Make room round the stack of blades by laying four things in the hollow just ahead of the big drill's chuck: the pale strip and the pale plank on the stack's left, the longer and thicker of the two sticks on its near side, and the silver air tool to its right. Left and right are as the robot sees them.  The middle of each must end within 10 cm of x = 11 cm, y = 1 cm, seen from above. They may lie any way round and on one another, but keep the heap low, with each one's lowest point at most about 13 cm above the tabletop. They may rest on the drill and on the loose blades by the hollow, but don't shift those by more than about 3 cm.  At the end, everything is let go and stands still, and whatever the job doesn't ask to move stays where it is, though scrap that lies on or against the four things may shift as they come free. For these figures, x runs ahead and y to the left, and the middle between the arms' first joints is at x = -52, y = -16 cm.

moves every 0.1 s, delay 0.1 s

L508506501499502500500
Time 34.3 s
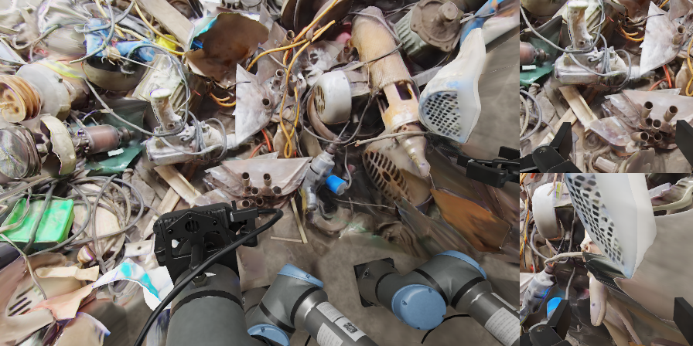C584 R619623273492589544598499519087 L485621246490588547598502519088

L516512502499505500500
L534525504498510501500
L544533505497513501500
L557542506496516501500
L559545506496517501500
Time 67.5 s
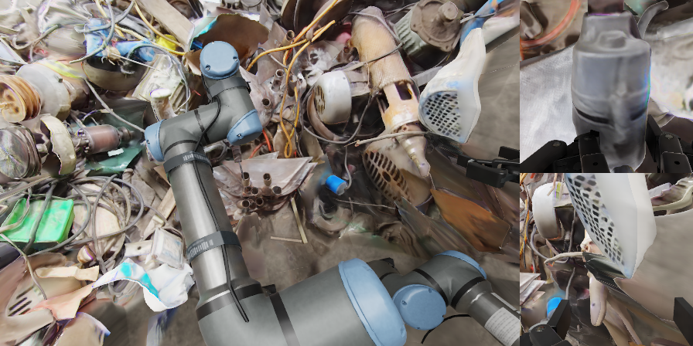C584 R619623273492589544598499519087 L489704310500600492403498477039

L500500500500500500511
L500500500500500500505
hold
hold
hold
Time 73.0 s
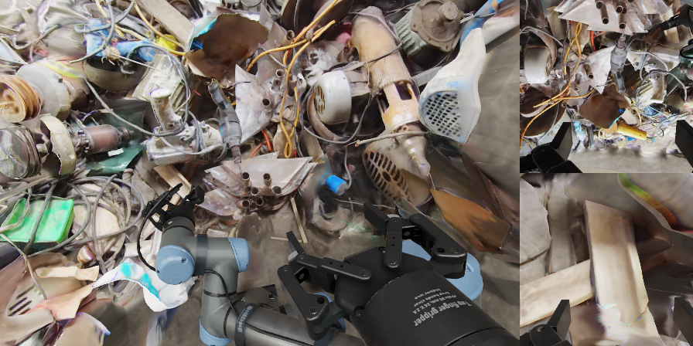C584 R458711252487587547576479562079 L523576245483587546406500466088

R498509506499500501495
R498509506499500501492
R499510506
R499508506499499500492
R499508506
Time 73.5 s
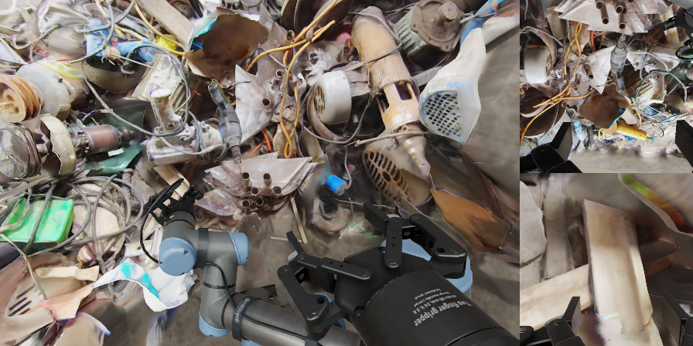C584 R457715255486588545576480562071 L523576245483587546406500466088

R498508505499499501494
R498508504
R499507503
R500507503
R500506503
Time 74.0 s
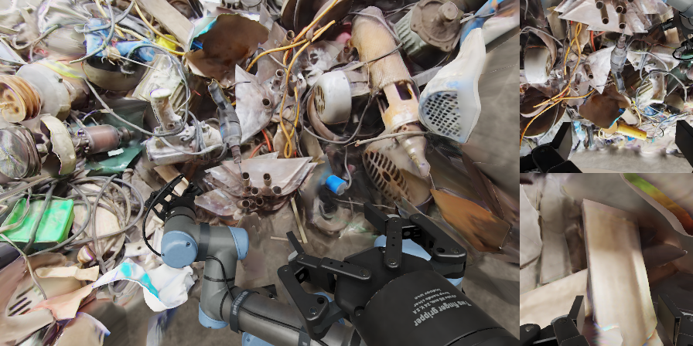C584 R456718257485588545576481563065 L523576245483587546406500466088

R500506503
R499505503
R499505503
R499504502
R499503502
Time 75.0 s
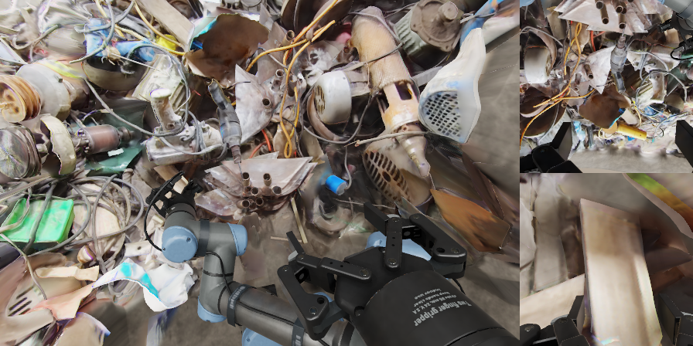C584 R455721259484588545576482563065 L523576245483587546406500466088

hold
hold
hold
hold
R500500500500500500460
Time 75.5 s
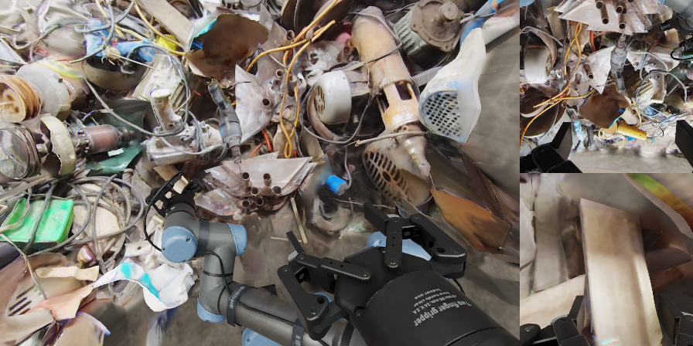C584 R455721259485588545576481563065 L523576245483587546406500466088

R500500500500500500460
R500500500500500500460
R500500500500500500460
R500500500500500500460
R500500500500500500460
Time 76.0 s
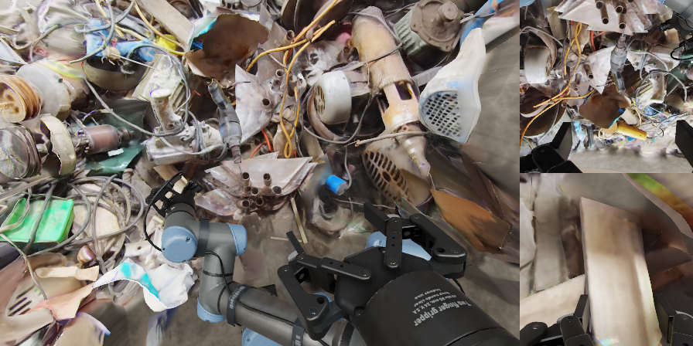C584 R455721259485588545576481563058 L523576245483587546406500466088

R500499501
R499499502
R498499502
R498499502
R499500502
R499500502
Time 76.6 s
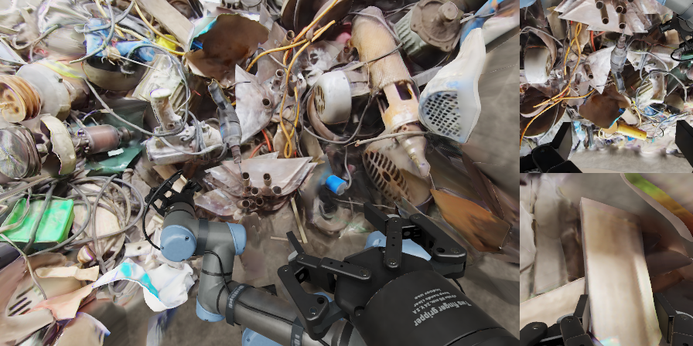C584 R455720259485588545576481563058 L523576245483587546406500466088

R498500502
R498499502
R499499502
R499499502
R498500502
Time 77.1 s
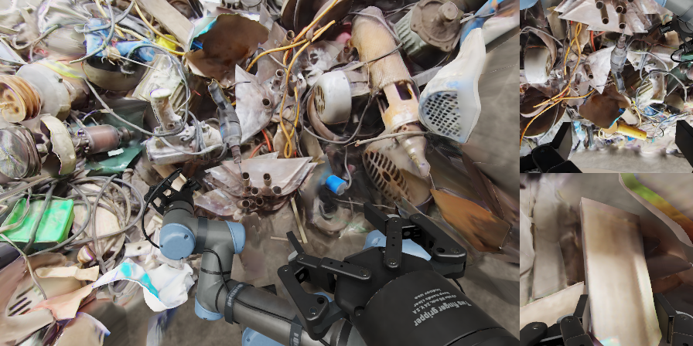C584 R454720260485588545576481563058 L523576245483587546406500466088

R498500502
R499500502
R499499502
R498499502
R498499502
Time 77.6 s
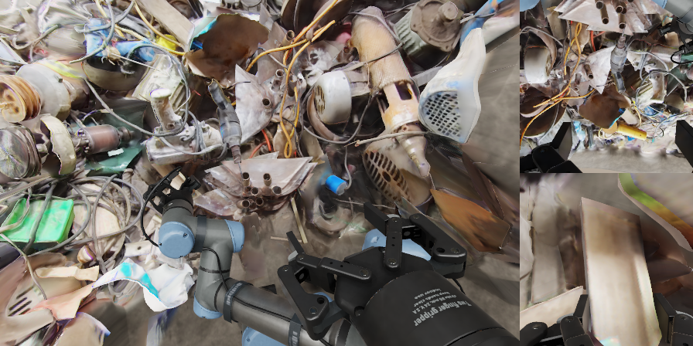C584 R454720261485588545576481563058 L523576245483587546406500466088

R499499501
R499498501
R499498501499500499490
R499497501
R500497501
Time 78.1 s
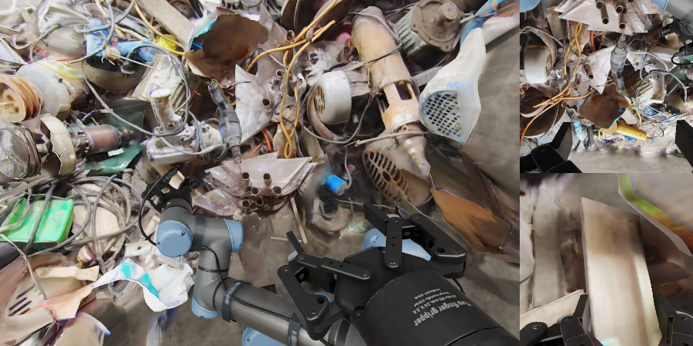C584 R453719262485589544575481563058 L523576245483587546406500466088

R500498500499500499490
R500496500
R499495500498500499490
R500496500
R499494500498500499490
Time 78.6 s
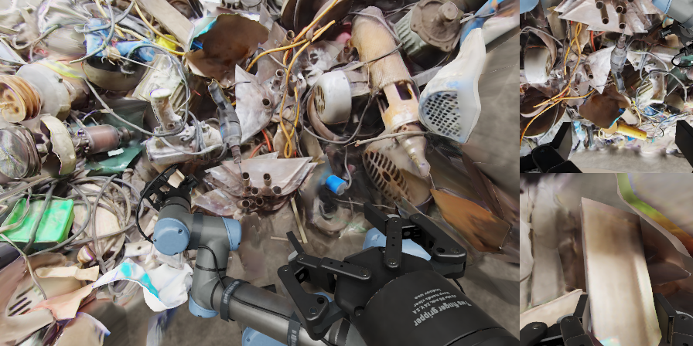C584 R454719262487590542575481563058 L523576245483587546406500466088

R499495500
R499494500
R500500500500500500490
hold
R501501500
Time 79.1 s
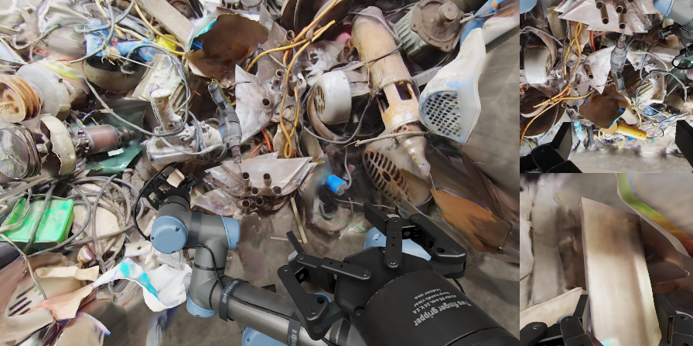C584 R454719262488590541575481564058 L523576245483587546406500466088

R502500500
R503500500
R503499499
R502498499
R500497499
R499497500
R499497500
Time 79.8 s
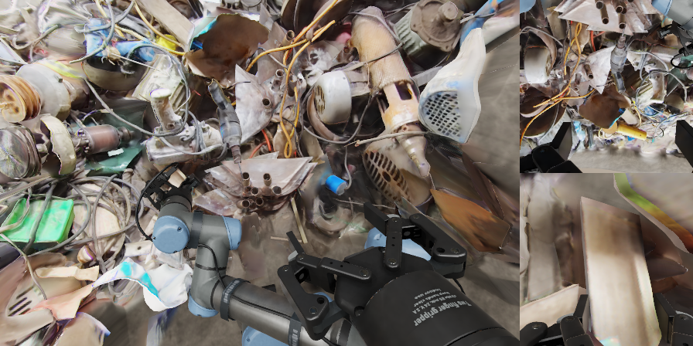C584 R455719261489591541575481564058 L523576245483587546406500466088

R500498500
hold
hold
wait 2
R501496499497498501490
R501492498494496502490
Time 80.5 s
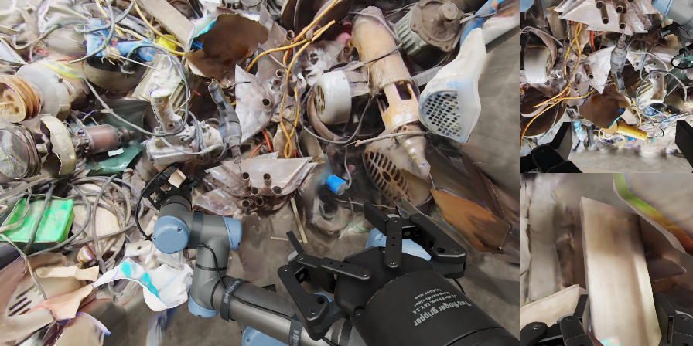C584 R455718261488591540575481564058 L523576245483587546406500466088

R503486495489493503490
R505483493487493504490
R509479483488495502490
R511478476491498499490
R513471476497500500490
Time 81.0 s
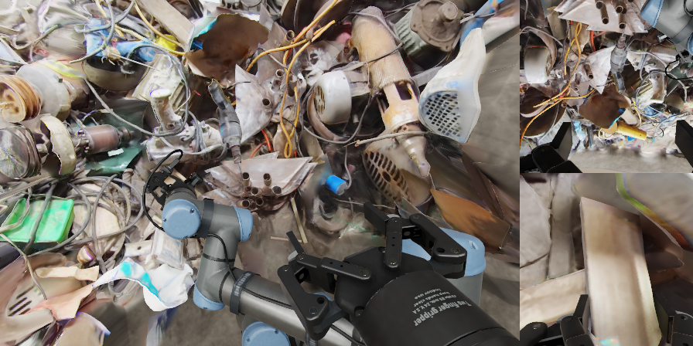C584 R458710256482596523569495572058 L523576245483587546406500466088

R514465482501501503490
R519455489505502506490
R522450493506503507490
R532452503508503508490
R539458512509503508490
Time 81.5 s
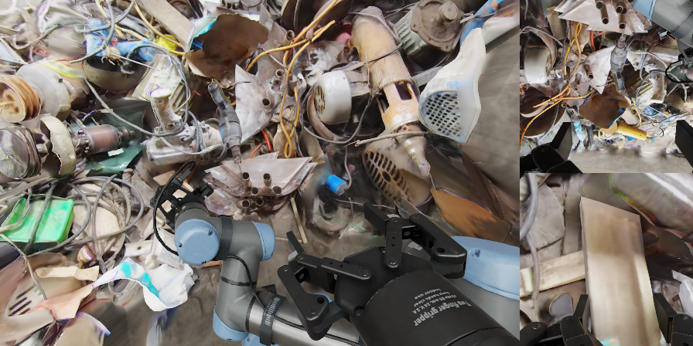C584 R466691251475592529572497569058 L523576245483587546406500466088

R550467524509504508490
R555471531509504508490
R557478540509505508490
R554482544509505508490
R550490551505509509490
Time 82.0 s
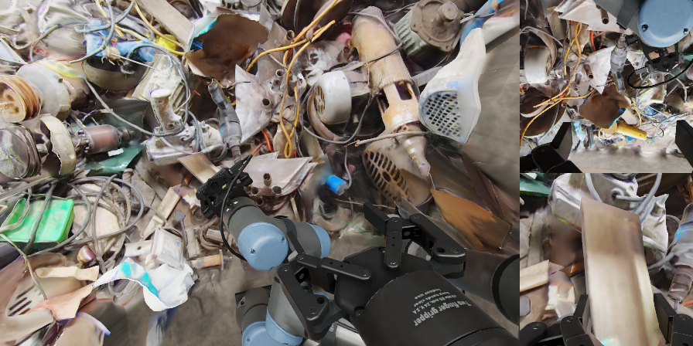C584 R490679265466583544577497564058 L523576245483587546406500466088

R548495554501513509490
R543502559498515508490
R540505560498515508490
R531512554499513507490
R525517547499511506490
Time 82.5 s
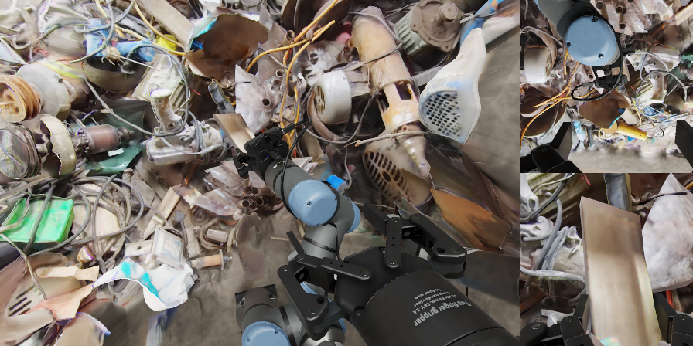C584 R509678291465579551588509547058 L523576245483587546406500466088

R514528533499506503490
R507534526
R499532515
R500527511
R500515505
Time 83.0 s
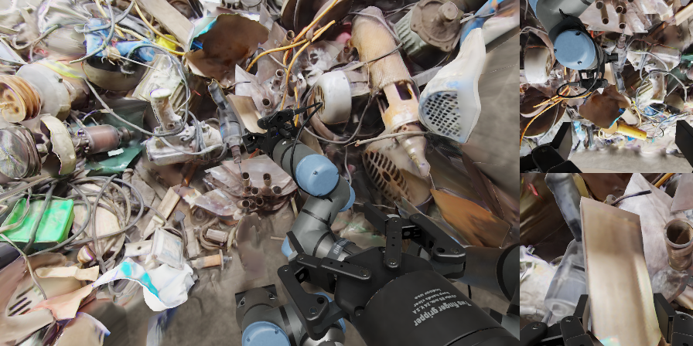C584 R511690301466578552590511542058 L523576245483587546406500466088

R500508503
R500503501
R500502501
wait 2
R501508500
R501515500
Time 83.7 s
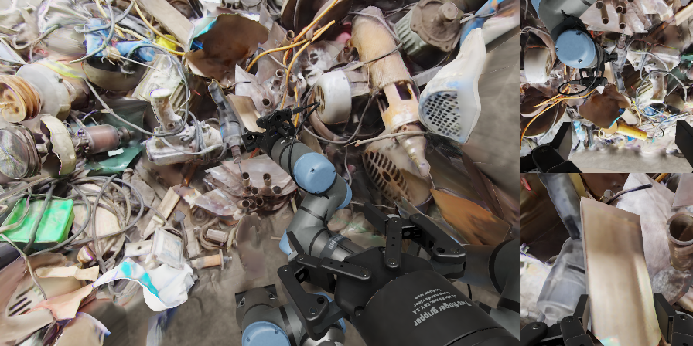C584 R512693302466578552590511542058 L523576245483587546406500466088

R502519500
R501518500
R501515500
R501513500
R501511500
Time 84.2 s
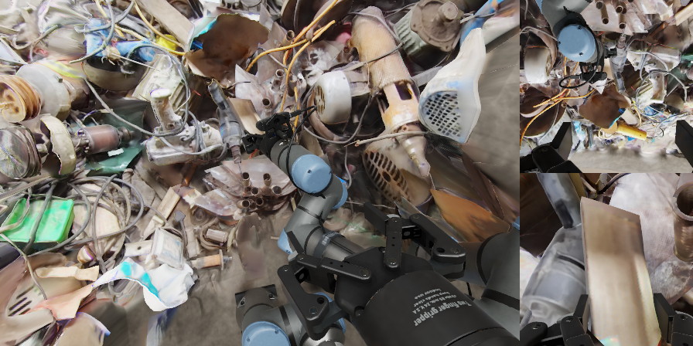C584 R512700302466578552590511542058 L523576245483587546406500466088

R501510500
R500507500500500499514
R500504500500500499512
R500501500500500499512
R500501499500500500508
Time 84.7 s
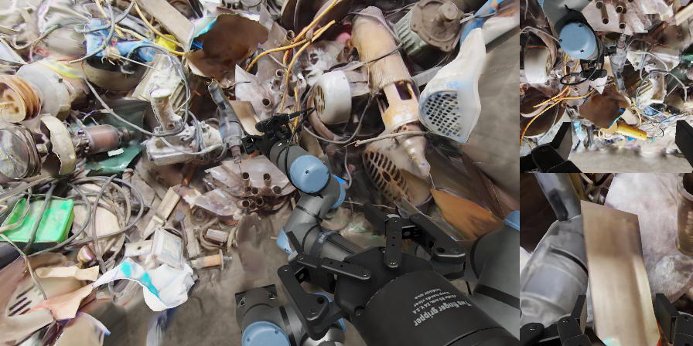C584 R512702302466579552590511542070 L523576245483587546406500466088

hold
hold
hold
hold
R503493495
R506485490
